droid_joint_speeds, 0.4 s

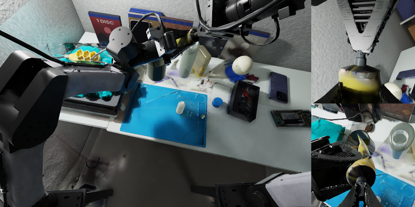R joints 20 95 107 -64 -9 18, 382 -135 300, 52 36 -78, 18 -93 -31, 7. L joints -35 128 82 67 44 20, 406 -117 260, 15 -95 26, -79 -27 -54, 30. Camera 48 -1 549, 47 -3 -88, -4 -100 2

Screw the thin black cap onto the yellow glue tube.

[0.00, 0.00, 0.00, 0.00, 0.00, 0.00, 1.00, 0.03, -0.07, -0.09, 0.18, 0.07, -0.04, 0.29]
